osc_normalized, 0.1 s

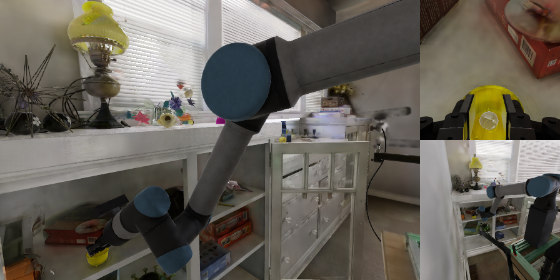R 802 315 50, 76 16 -63, 21 -98 0, 24. Camera 193 554 421, 61 -79 -11, -79 -61 -2

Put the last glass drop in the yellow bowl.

[-0.013, -0.012, 0.014, 0.000, 0.000, 0.000, 0.25]
